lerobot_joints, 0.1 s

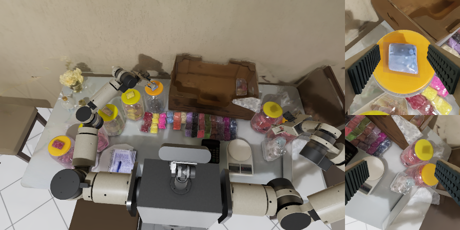R joints 66 42 158 112 104 -81 -157, 335 -437 461, 57 -1 -82, 50 -79 35, 76. L joints -18 86 -5 -41 -97 63 6, 660 195 268, 47 -44 -77, -69 -72 -1, 56. Camera -172 32 1280, 52 2 -86, 8 -100 2
{"right_j1.pos": 65.7, "right_j2.pos": 42.1, "right_j3.pos": 157.6, "right_j4.pos": 112.4, "right_j5.pos": 104.0, "right_j6.pos": -81.1, "right_j7.pos": -157.3, "right_grip.pos": 100, "left_j1.pos": -17.7, "left_j2.pos": 85.8, "left_j3.pos": -5.1, "left_j4.pos": -41.3, "left_j5.pos": -97.3, "left_j6.pos": 63.0, "left_j7.pos": 6.4, "left_grip.pos": 75}

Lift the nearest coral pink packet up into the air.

{"right_j1.pos": 65.1, "right_j2.pos": 42.9, "right_j3.pos": 157.5, "right_j4.pos": 111.6, "right_j5.pos": 104.0, "right_j6.pos": -81.1, "right_j7.pos": -156.9, "right_grip.pos": 100, "left_j1.pos": -17.7, "left_j2.pos": 85.8, "left_j3.pos": -5.1, "left_j4.pos": -41.3, "left_j5.pos": -97.3, "left_j6.pos": 63.0, "left_j7.pos": 6.4, "left_grip.pos": 76}
